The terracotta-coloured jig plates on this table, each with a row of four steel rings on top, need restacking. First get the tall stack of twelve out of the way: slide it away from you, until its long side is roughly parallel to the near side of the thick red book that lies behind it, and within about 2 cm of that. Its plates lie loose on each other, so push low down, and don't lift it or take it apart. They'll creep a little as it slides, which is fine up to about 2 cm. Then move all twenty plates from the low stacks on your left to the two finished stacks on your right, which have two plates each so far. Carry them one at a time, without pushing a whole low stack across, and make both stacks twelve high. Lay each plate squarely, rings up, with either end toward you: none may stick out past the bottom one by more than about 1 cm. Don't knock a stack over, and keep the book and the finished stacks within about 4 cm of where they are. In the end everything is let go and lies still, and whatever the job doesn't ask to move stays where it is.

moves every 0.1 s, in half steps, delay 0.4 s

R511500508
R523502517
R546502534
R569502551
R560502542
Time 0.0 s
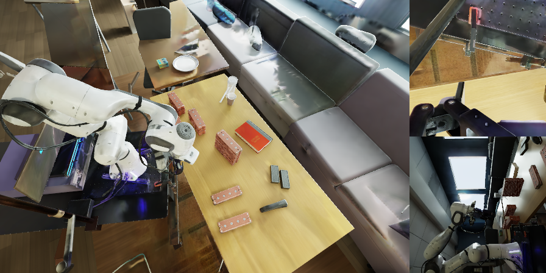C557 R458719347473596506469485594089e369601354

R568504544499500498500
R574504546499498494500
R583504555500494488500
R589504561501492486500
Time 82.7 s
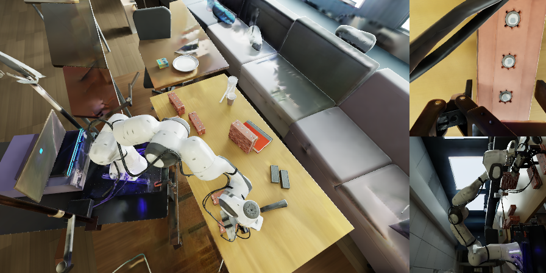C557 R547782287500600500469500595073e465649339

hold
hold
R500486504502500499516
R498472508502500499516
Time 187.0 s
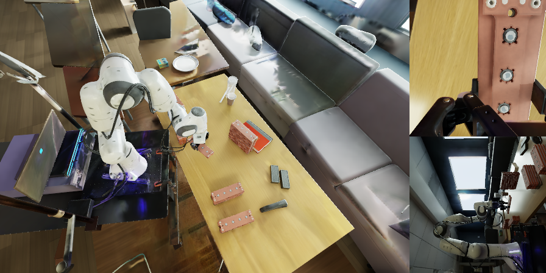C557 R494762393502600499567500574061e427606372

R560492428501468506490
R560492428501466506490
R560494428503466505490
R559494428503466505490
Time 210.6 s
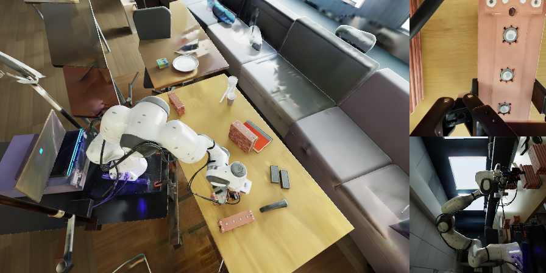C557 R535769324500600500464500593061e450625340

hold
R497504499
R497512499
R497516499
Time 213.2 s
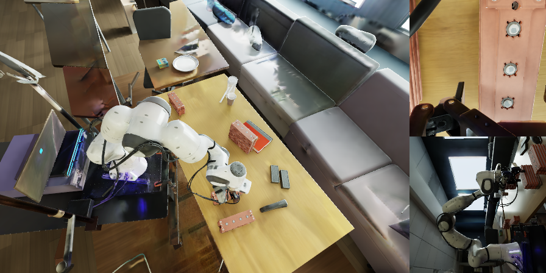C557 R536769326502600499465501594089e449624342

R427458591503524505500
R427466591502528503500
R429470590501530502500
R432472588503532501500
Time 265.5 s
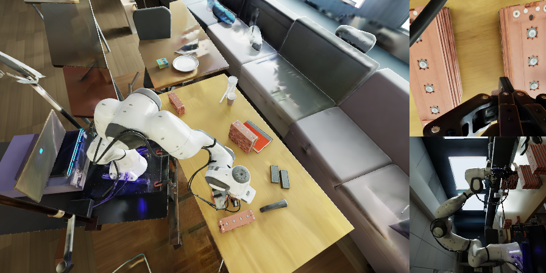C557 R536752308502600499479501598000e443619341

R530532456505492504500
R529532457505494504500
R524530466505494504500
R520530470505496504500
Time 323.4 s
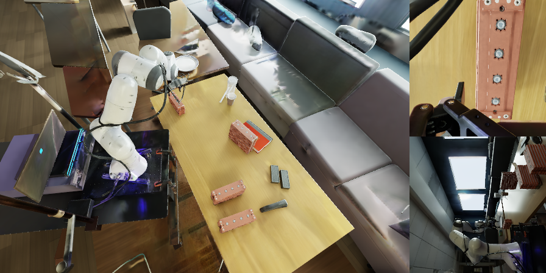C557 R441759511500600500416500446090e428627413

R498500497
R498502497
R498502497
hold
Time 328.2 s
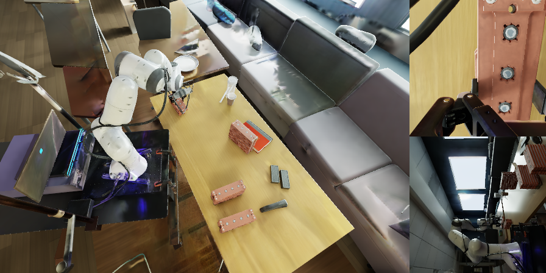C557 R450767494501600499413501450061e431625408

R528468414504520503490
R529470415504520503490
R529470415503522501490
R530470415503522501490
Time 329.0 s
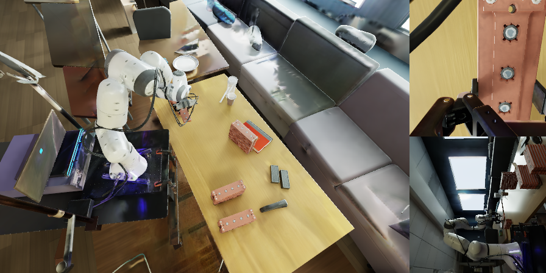C557 R462762465500600498405499468061e429613392

R538474417504524500490
R538474417503526498490
R539474419503526498490
R540474420503528498490
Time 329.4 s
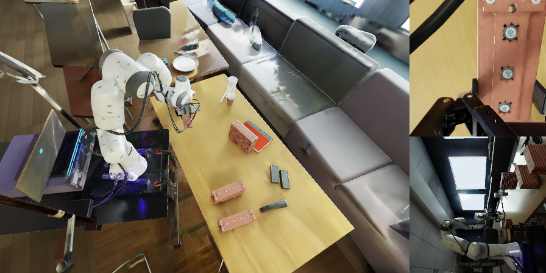C557 R468760452499600499402499479061e427609385

R540476420502528499490
R540476420502528499490
R541476422503528498490
R541478422503528498490
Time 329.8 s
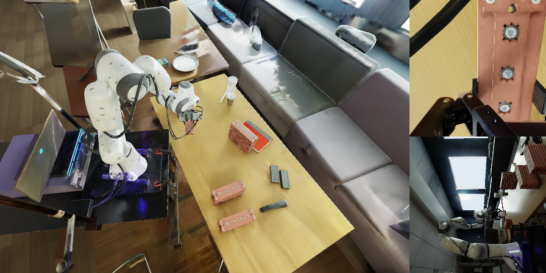C557 R473759438499600499400499492061e425606380

R543478421503528498490
R543478421503528498490
R543478421503528498490
R543480421503528498490
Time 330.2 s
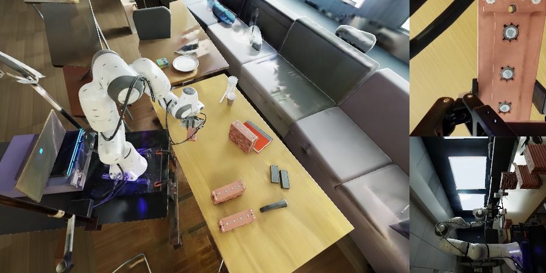C557 R479757424499600498400499506061e423605375

R544480423503530498490
R546480422504530500490
R546480422504530500490
R546482422503528498490
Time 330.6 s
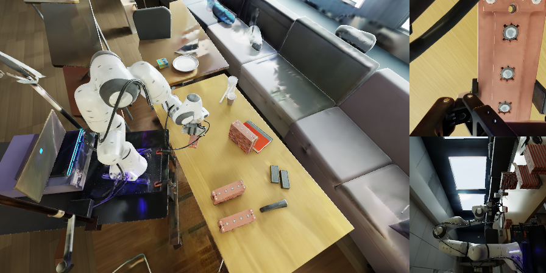C557 R485756411499600498402500520061e421603372

R545482420502528499490
R546482422502528499490
R547482424503530501490
R550482424503530501490
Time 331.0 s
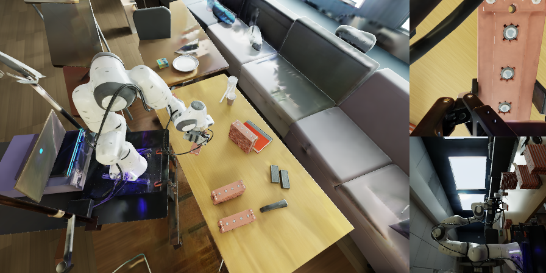C557 R491755399500600499406500533061e421603368

R551482423503530501490
R551484423503530501490
R553486422504530503490
R553488422505530504490
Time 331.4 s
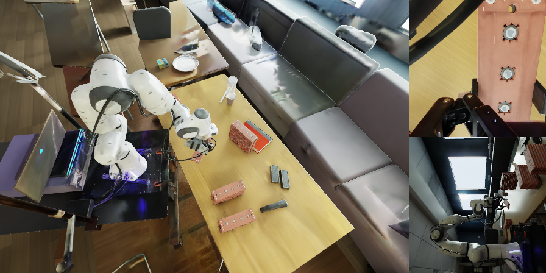C557 R497754384501600499412501547061e421603365

R554490424503530505490
R556494423503528505490
R558498424503528505490
R558500424505530504490
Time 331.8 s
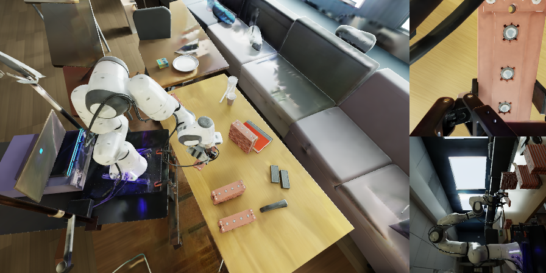C557 R503752370502600499420502560061e422603362

R558500424505530504490
R557500422505530504490
R557500422505528504490
R559502421505528504490
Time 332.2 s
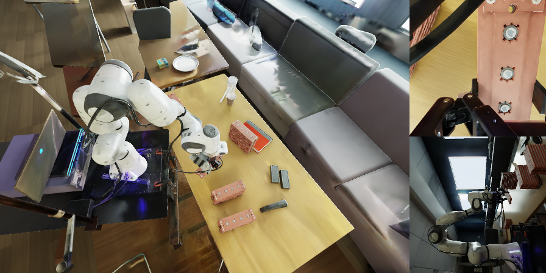C557 R509751357502600498428502569061e424604358

R559502421505528504490
R560502423505526504490
R562504422505526504490
R562504422505526504490
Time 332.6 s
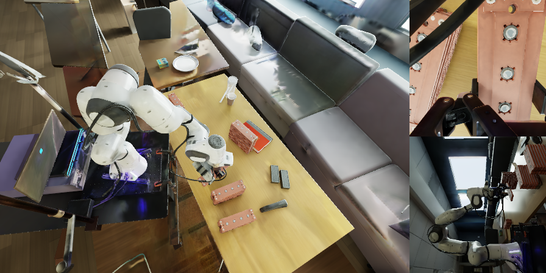C557 R515751343502600499438502578061e428606355

R562506422505526504490
R561508420505526504490
R563508419505524504490
R564510421505524504490
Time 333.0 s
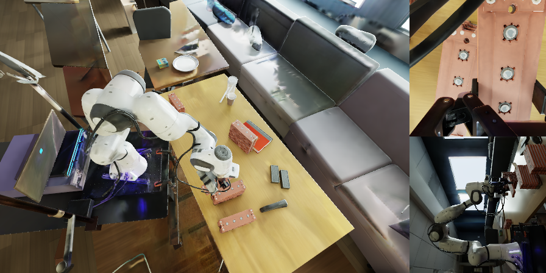C557 R521750330502600498447502585061e432609352

R564510421505524504490
R564512421505522504490
R564514421506522503490
R564516421506520503490
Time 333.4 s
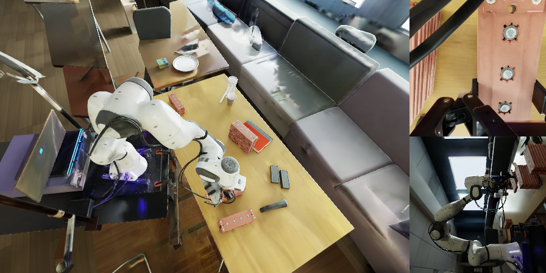C557 R527750316502600498455503589061e437612348

R565518423506518503490
R552516446506514503490
R550518454505510502490
R546518463505506502490
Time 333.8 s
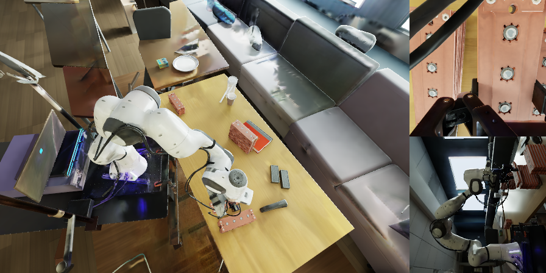C557 R533751303501600498463502593061e442617343

R543516467505504502490
R537514472506504503490
R535514476506502503490
R530514481508500502490
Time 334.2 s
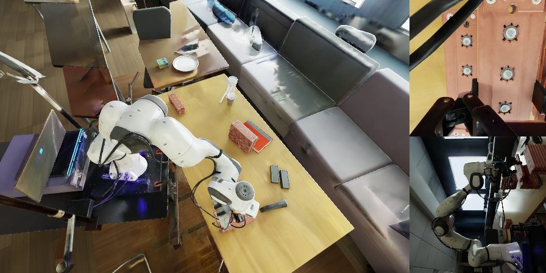C557 R537752294501600497468503595061e447622339

R531516485507500501490
R527516487507500501490
R526514493507500501490
R523516496508500502490
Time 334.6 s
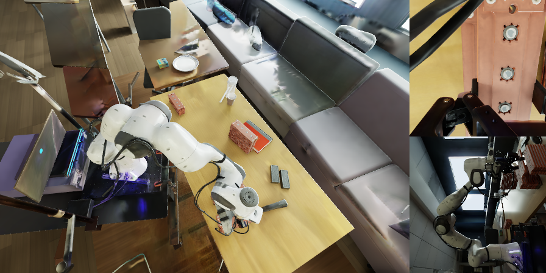C557 R540754289500600497469503595061e449626337

R522518499508500502490
R522518499507500501490
R520516503507500501490
R519512505507500501490
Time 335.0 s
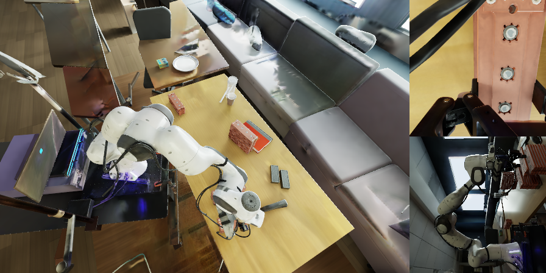C557 R541755286501600497469503595061e451628336

R519508505507500501490
R518506508507500501490
R518504508507500501490
R517506509507500501490
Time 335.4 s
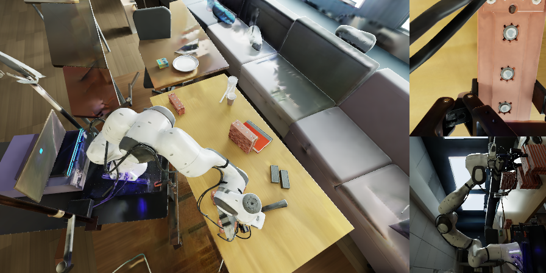C557 R542757285500600497469502595061e452629335

R515506506
R509506504
R506504503
hold
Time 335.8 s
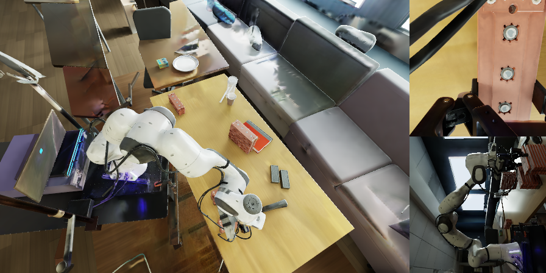C557 R543757285500600499469501595061e452630335

hold
hold
R498498501
R497498502
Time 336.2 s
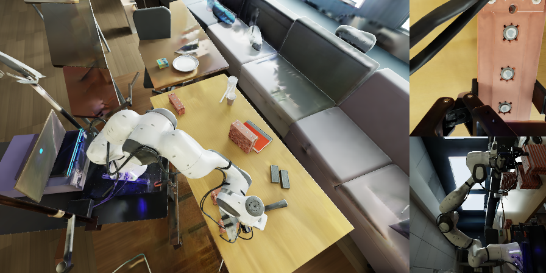C557 R544758286500600500469500595061e453632335

R497498502
R497498502
R497498502
R497498502
R497498502
R497498502
R496498500
R496498500
R496498500
R496498500
R496498500
R498506501
R503512501
R504516503
R505520502
R506518499
R508516498
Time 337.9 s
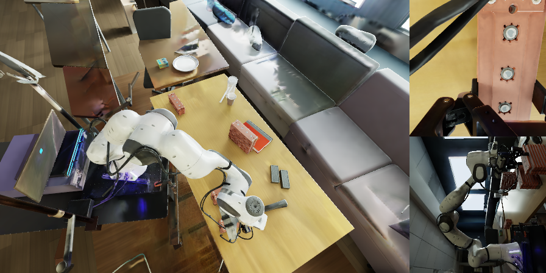C557 R544758286500600501469499595061e453632335

R510514494497502499514
R510514494497502499512
R510512494497502499512
R510512494497502499505
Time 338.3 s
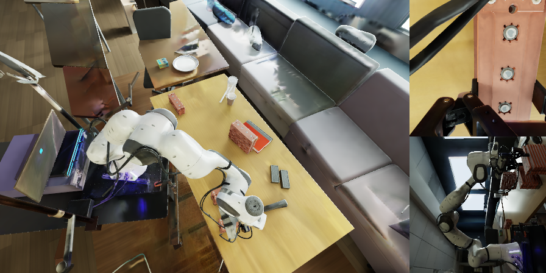C557 R543759287499600501469499595061e453632335

R510512494
R510512494
R510512494
R509508495
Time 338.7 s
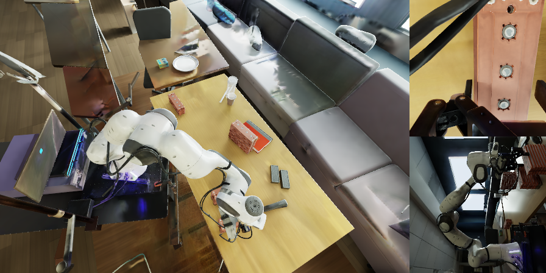C557 R543759287499600501469498595073e453632335

R505504497
hold
hold
R498484501500500500516
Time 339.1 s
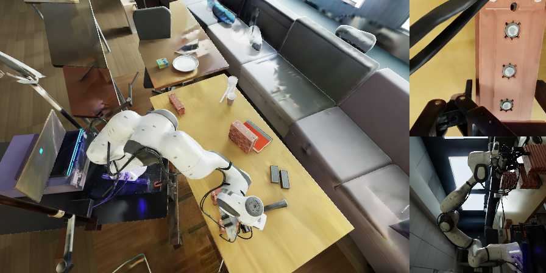C557 R544760286499600501470499595073e454633334

R495470503500500500516
R487448518500500500514
R477428536
R460422559501496502500
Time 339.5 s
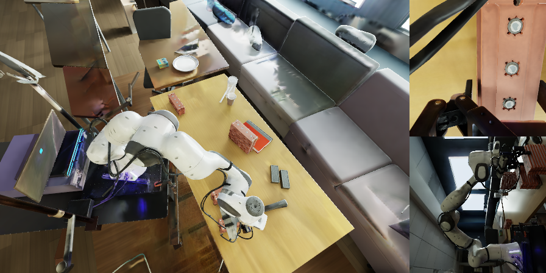C557 R545761286500600501470499595075e454633335

R442426580500492504500
R427434591501488506500
R420446595501486506500
R416456595501484506500
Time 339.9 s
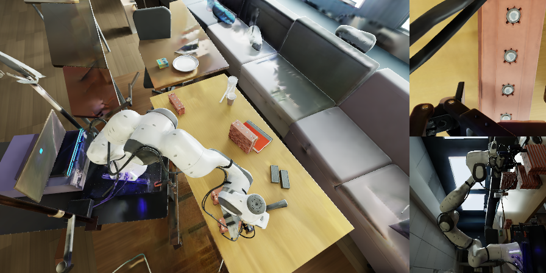C557 R547754288502600500470501595089e453630337

R417462594500484504500
R420468595499482503500
R423472596498480501500
R423474596498480501500
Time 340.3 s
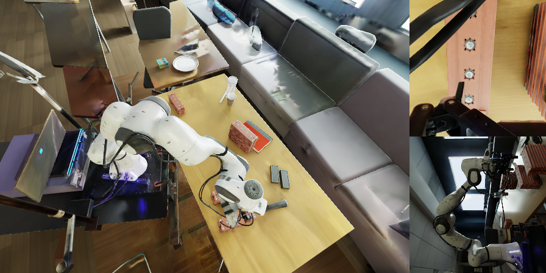C557 R542747301501600501465500594089e447622342

R423476596498478501500
R424478595497478499500
R426480594497478499500
R426482594499476498500
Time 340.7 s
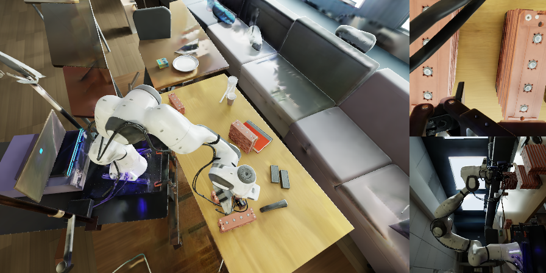C557 R535744315500600501457499590089e441615347

R425484592499476498500
R426484589499474498500
R428486588497472499500
R428488588497472499500
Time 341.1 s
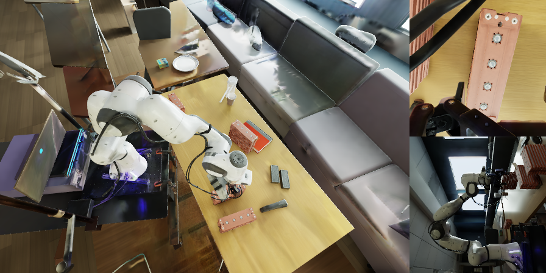C557 R529743329500600501448499585089e434610351

R430488587497470499500
R431490586499470498500
R430490585499468498500
R431492582499468498500
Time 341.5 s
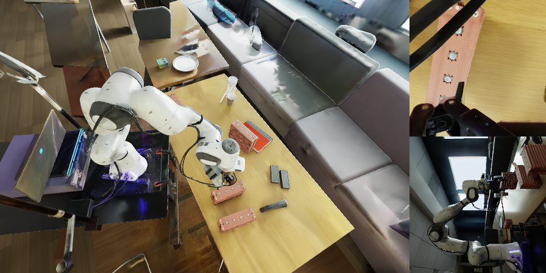C557 R522743343499600501439499580089e429606355

R431492582497466499500
R433494581496466497500
R435494580496466497500
R434496578498466497500
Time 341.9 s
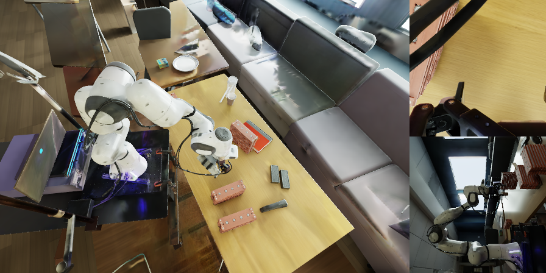C557 R516743357499600501430498572089e424604358

R434496578499466498500
R434496575499464498500
R437496576499464498500
R437498576498466497500
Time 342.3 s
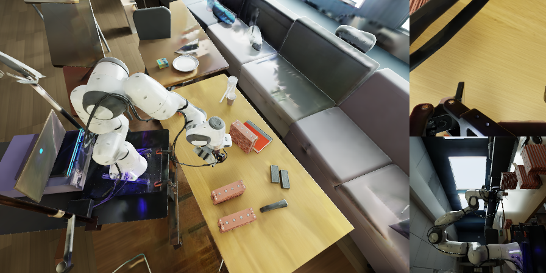C557 R509744371499600501421499561089e420602362

R437498576498466497500
R437500576498466497500
R438500573499464498500
R441500572499464498500
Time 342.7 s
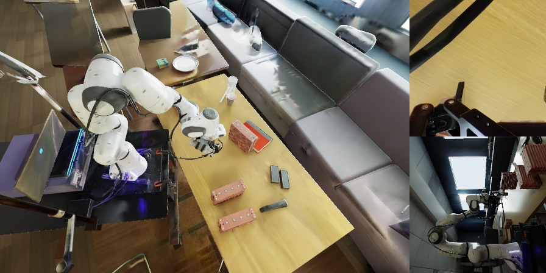C557 R502745385499600501413499549089e418601365

R443500571499464498500
R443502571498466497500
R444504572498466497500
R444506572498466497500
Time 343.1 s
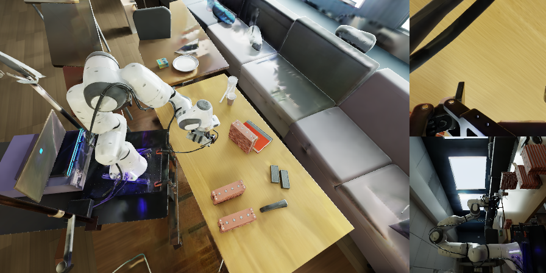C557 R495747399499600501407499536089e416601368

R446508571499466498500
R448512570497466499500
R450514571497466499500
R454516574497468499500
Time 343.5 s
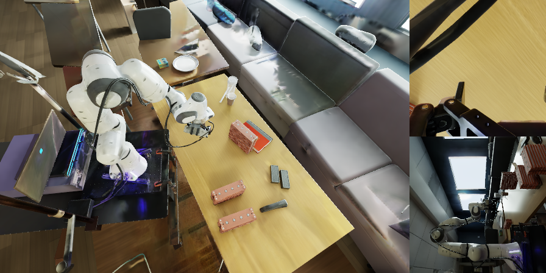C557 R489747411499600501403499524089e415601370

R456516577499470498500
R460516580499470498500
R459518582499472498500
R459518582499472498500
